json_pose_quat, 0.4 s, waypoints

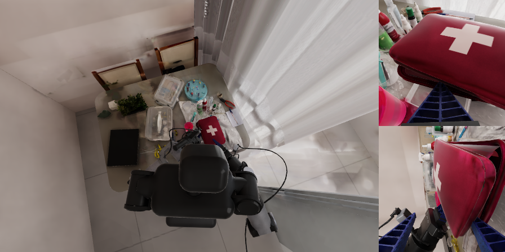R 273 -148 111, 81 53 -24, -20 -14 -97, 87. L 351 -60 55, 57 -61 -55, -73 -68 0, 0. Camera 34 20 1237, 30 0 -95, 3 -100 0
{"right": {"position": [0.273, -0.148, 0.111], "rotation": [0.541, -0.694, 0.373, -0.295], "gripper": 0.087}, "left": {"position": [0.351, -0.060, 0.055], "rotation": [0.191, 0.807, -0.348, 0.436], "gripper": 0.000}}

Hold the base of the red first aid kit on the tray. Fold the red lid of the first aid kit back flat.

{"right": {"position": [0.284, -0.176, 0.179], "rotation": [0.598, -0.706, 0.286, -0.251], "gripper": 0.088}, "left": {"position": [0.351, -0.059, 0.053], "rotation": [0.190, 0.810, -0.348, 0.433]}}
